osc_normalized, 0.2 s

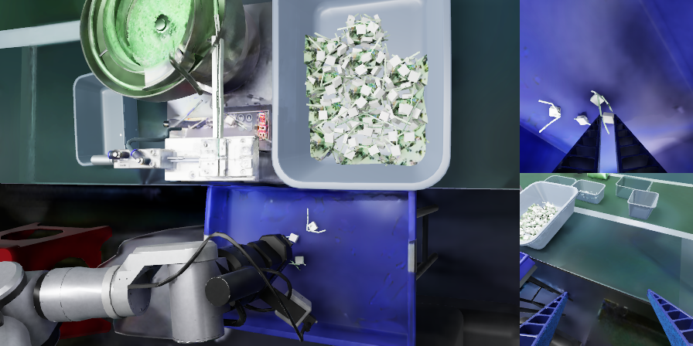R 231 -410 199, 73 32 -60, 39 -92 -2, 103. L 166 153 -22, -3 -6 -100, -78 63 -1, 17. Camera 301 -201 856, 2 41 -91, 1 -91 -41

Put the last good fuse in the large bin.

[0.000, 0.000, 0.000, 0.000, 0.000, 0.000, -1.00, -0.003, -0.004, 0.040, 0.000, 0.000, 0.000, 1.00]
